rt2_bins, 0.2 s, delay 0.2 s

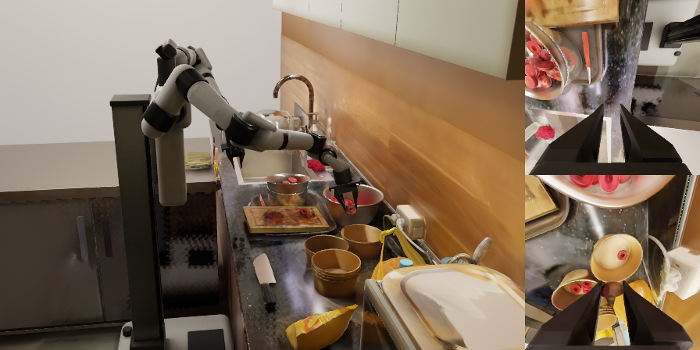R 566 -260 147, 25 -16 -95, 92 -28 29, 32. L 232 173 159, 13 1 -99, -99 -1 -13, 24. Camera 61 -1807 846, 13 93 -34, 99 -14 0

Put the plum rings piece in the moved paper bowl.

0 134 122 101 127 128 128 168 128 128 128 128 128 128 186
